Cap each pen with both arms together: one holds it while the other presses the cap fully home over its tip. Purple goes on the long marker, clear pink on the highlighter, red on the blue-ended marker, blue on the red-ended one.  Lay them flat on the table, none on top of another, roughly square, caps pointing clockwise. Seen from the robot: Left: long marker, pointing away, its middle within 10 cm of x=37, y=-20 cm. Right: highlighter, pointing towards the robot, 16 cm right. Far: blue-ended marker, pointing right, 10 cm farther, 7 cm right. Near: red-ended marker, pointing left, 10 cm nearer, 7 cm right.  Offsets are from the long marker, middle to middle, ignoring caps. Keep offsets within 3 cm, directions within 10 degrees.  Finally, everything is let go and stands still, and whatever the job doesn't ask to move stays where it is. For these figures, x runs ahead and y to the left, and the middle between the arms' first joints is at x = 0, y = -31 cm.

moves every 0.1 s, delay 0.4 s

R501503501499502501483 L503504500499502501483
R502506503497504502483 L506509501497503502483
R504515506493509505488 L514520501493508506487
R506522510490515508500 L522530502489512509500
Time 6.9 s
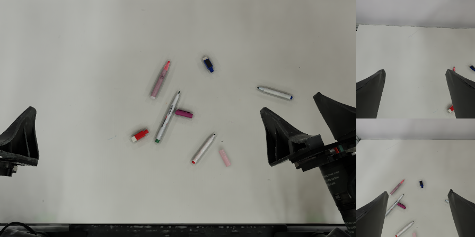C579 R540611277469511595594520528084 L433615276509506599599488492084

R508528512487519511500 L529539502486516512500
R510530513486521512500 L533544502485518514500
R511521509489518510500 L525533500489515511500
R512520509490519511500 L525531500490515511500
R512519509490520512500 L525530500490516510500
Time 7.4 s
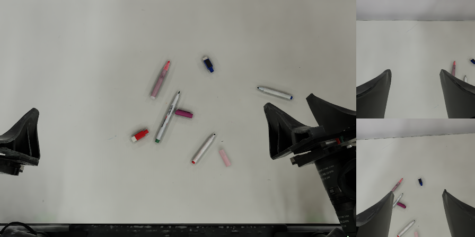C579 R541615279475515596595524521068 L436620277514512598599491488067

R511512508493517511500 L522524500492514508500
R511513509492518511500 L525529499490515510500
R512512510492520512500 L527531499490516510500
R512505509494518511500 L524523498493514508500
R513505511494520511500 L524527499491515509500
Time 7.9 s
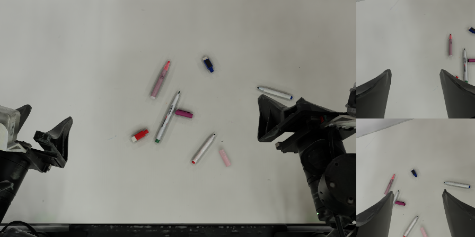C579 R542627283491531595594534498068 L445634278527531591596500471067

R513504512494521513500 L525527500491516509500
R512499511496519511500 L522521500493514507500
R512504512494520511500 L525522500492516508500
R512506511493521511500 L528521501493517507500
R511501511495518510500 L525511502496514505500
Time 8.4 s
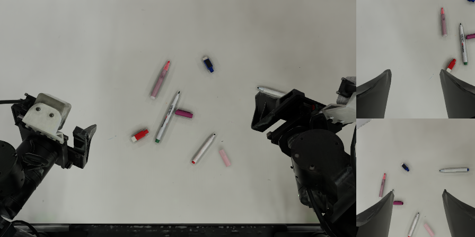C579 R543637284503543590590539479068 L452645278534547581591506458067

R512506511494520510500 L528511504496515505500
R512508511493521511500 L531508508496516505500
R510503510495518509500 L529501510498514503500
R509507511494518510500 L532504512497516503500
R508510510493519511500 L533506511497517503500
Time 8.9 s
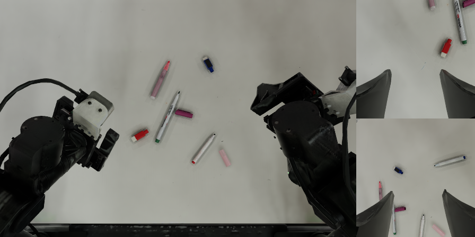C579 R546644288516556582578543455068 L459663276538568563581508442067

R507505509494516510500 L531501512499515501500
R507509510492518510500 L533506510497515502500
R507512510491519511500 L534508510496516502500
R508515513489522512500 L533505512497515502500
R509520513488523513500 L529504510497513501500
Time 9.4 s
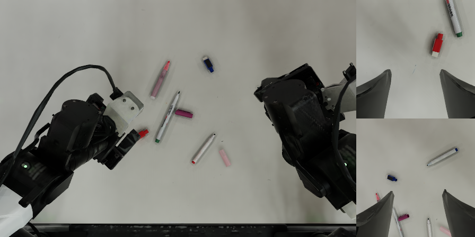C579 R549651291526566570563544436068 L466674276539580546570507429067

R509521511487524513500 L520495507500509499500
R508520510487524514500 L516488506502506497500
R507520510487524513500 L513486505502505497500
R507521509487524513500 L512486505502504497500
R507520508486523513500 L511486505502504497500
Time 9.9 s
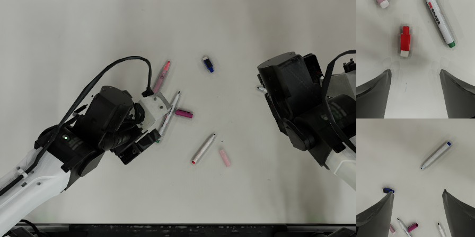C579 R552661296532579553541538418068 L473682277538587533559505420067

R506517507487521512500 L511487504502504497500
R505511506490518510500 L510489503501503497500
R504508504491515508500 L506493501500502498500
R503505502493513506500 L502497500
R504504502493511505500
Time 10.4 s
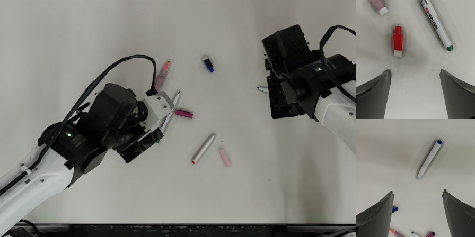C579 R554672300531590529512527404068 L475681278539586533557505418067

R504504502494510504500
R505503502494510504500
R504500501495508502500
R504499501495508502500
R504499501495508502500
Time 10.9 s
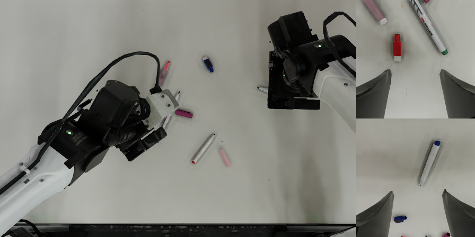C579 R555677302526595516495518402068 L477679279542585532555504417067

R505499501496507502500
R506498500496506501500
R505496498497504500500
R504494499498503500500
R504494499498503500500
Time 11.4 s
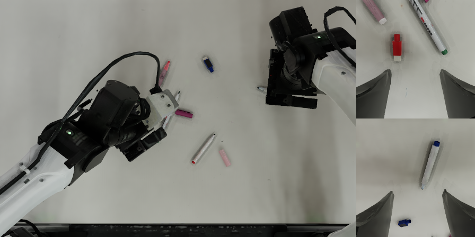C579 R555680304523597510488514402068 L477679279542585532555504417067

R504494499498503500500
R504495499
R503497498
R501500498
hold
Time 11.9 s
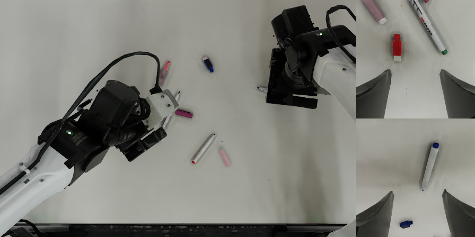C579 R556680304522597508485512402068 L477679279542585532555504417067

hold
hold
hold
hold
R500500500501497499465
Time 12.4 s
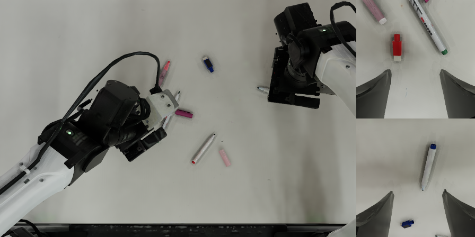C579 R556679303522597506483510402068 L477679279542585532555504417067

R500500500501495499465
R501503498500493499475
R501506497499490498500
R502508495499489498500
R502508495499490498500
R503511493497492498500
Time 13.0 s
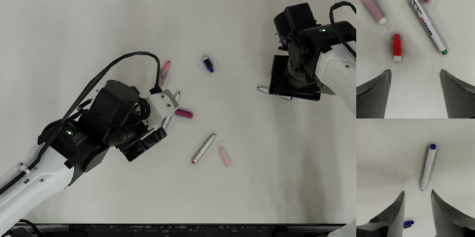C579 R556679303522597506483510402034 L477679279542585532555504417067

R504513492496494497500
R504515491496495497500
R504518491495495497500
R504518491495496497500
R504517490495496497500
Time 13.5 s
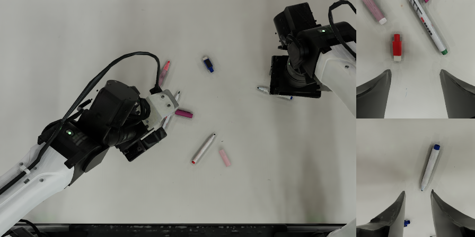C579 R556680304522597508491510401033 L477679279542585532555504417067

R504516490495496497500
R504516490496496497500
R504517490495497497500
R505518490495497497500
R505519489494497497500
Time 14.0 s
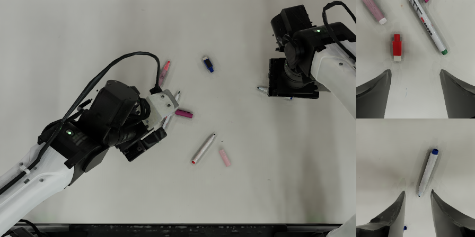C579 R556683303523597504492506401033 L477679279542585532555504417067

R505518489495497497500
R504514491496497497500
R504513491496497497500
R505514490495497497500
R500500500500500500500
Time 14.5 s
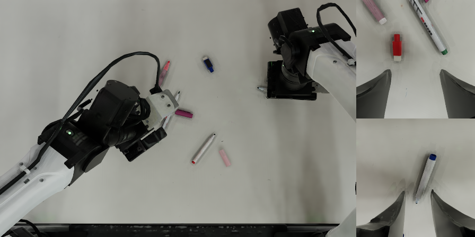C579 R556687302524597501493503400033 L477679279542585532555504417067

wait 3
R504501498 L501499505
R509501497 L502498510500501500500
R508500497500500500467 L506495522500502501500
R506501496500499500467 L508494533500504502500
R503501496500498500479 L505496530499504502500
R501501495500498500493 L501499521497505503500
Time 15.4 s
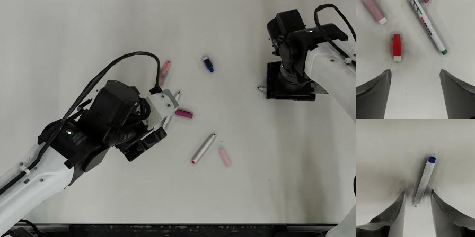C579 R557688302524597500492502400033 L477679279542585532555504417067

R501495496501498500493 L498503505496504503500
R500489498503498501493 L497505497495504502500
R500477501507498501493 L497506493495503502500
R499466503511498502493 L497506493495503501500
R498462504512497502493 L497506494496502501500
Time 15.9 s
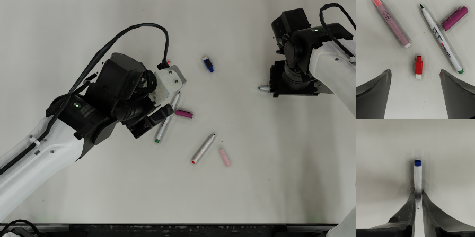C579 R558688302524597500490502400008 L481675291542584535554508416067

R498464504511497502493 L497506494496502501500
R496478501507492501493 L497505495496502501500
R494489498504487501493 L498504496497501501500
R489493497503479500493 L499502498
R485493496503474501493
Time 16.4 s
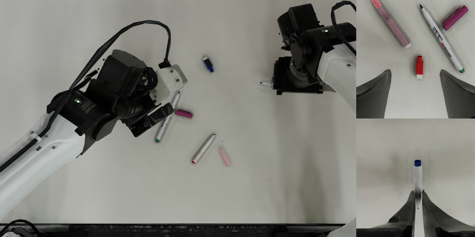C579 R558680304522597508491510401008 L481676291542585533552507415067

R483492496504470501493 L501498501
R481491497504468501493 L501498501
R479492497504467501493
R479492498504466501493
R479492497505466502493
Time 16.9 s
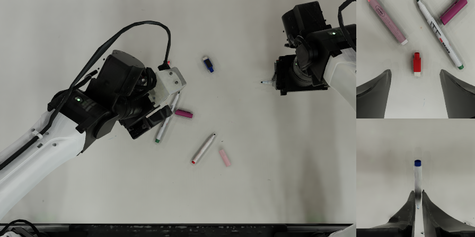C579 R557677304520597513505512401008 L480677290541586529551505414067

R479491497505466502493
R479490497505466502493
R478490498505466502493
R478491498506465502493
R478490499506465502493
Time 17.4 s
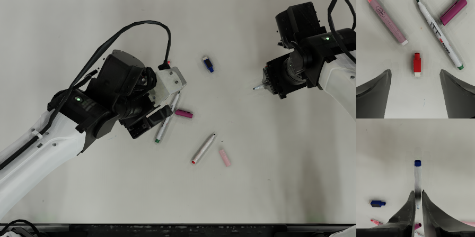C579 R551677303512597519539513409008 L480677290541586529551505414067

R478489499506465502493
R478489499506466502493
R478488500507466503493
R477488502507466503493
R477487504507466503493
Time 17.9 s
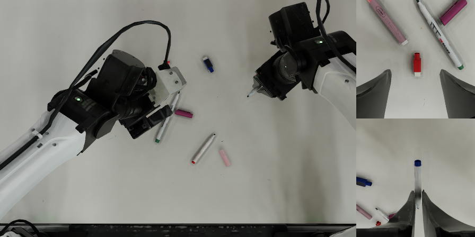C579 R546676301502597523568515429008 L480677290541586529551505414067

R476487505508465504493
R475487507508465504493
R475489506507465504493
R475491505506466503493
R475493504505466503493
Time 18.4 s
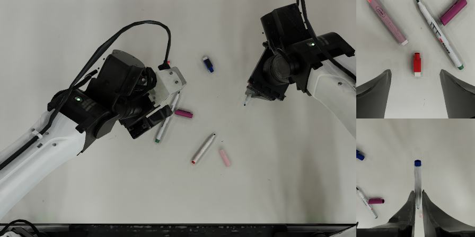C579 R540675299493597522589516457008 L480677290541586529551505414067

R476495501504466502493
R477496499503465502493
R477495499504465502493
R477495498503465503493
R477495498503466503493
